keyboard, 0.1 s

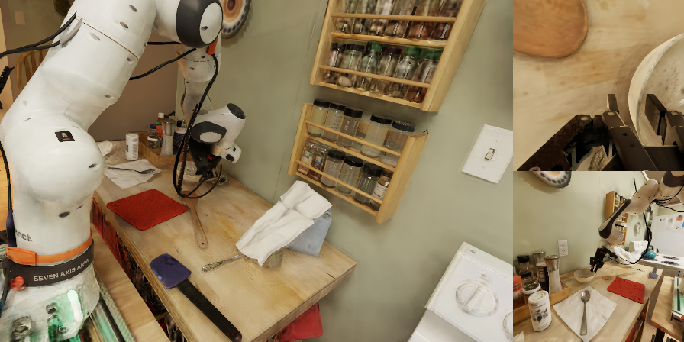R -135 471 1009, -31 88 35, -55 -47 69, 33. Camera 522, 7 37 92, 98 -19 0

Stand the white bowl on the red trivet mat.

> x33
